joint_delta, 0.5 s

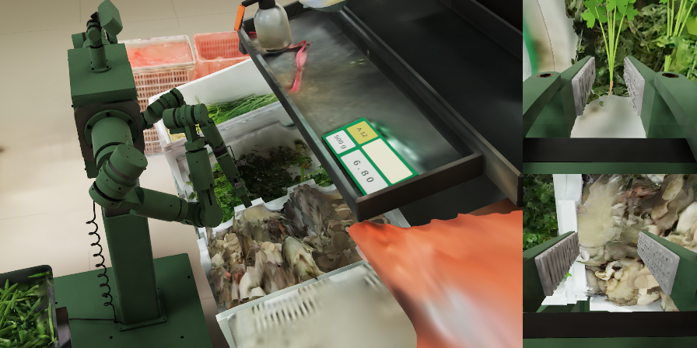R joints 144 -103 50 120 26 -151 -118, 364 -263 141, 35 0 -94, 2 -100 0, 58. L joints -95 -104 163 -115 17 129 -64, 312 165 -39, 23 7 -97, 3 -100 -7, 30. Camera 3 -1772 1399, 21 77 -60, 96 -26 0

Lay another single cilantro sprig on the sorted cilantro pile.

R500500500500500500500502 L543484474517556472557480
